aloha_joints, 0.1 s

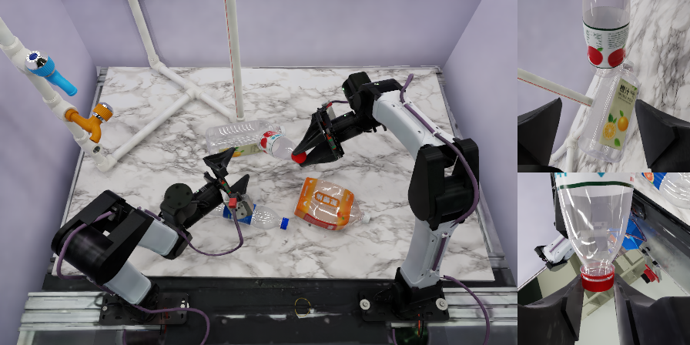R joints 14 111 92 -69 -66 31, 291 -64 219, -20 89 -41, -39 -46 -80, 31. L joints -33 90 13 80 18 53, 306 80 151, 63 -77 4, -43 -39 -81, 80. Camera -168 40 957, 49 -1 -87, -1 -100 0
[-0.571, 1.577, 0.226, 1.394, 0.308, 0.928, 0.90, 0.248, 1.931, 1.607, -1.202, -1.145, 0.538, 0.35]

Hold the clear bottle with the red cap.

[-0.574, 1.576, 0.252, 1.422, 0.328, 0.944, 0.90, 0.245, 1.921, 1.630, -1.210, -1.205, 0.561, 0.00]
